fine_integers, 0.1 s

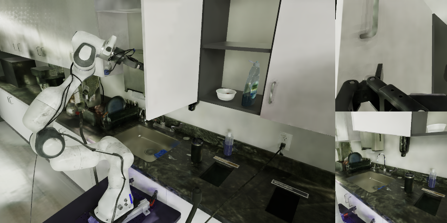R 200 -49 846, 60 -67 -43, 74 68 -2, 87. Camera -609 -746 1048, 76 52 -38, 57 -82 0
19993,-4928,84573,8130,18880,-5451,8713

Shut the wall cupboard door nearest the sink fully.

21934,-6906,84298,8661,18792,-5341,8743
